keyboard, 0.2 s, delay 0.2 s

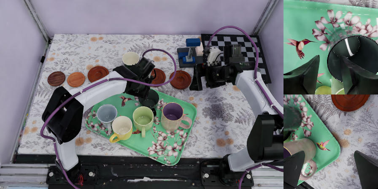R 223 792 510, -50 75 44, 86 33 40, 89. L -25 851 505, 17 87 46, 94 0 -35, 35. Camera 948, -2 86 51, 100 2 0

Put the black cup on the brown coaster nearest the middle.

L> f2
